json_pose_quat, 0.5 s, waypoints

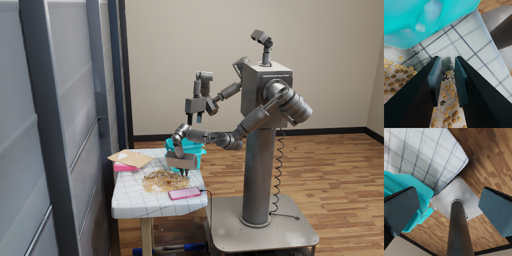R 345 -246 204, 8 8 -99, -68 -72 -12, 82. L 430 65 26, -18 -45 -88, -93 37 0, 16. Camera 553 1716 885, -9 -93 -34, -100 10 0
{"right": {"position": [0.345, -0.246, 0.204], "rotation": [0.052, -0.927, 0.371, -0.025], "gripper": 0.082}, "left": {"position": [0.430, 0.065, 0.026], "rotation": [0.206, 0.544, -0.801, 0.141], "gripper": 0.016}}

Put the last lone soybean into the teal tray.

{"right": {"position": [0.345, -0.243, 0.204], "rotation": [0.054, -0.927, 0.370, -0.024]}, "left": {"position": [0.429, 0.065, 0.016], "gripper": 0.015}}
